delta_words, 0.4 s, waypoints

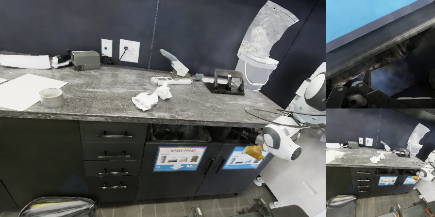R 592 581 772, -26 43 86, -90 -43 -5, 87. Camera 432, 10 54 84, 98 -18 0

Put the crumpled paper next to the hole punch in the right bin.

R left 12 up 59 near 129 tipnear 7 ccw 12 tipright 10 open 1
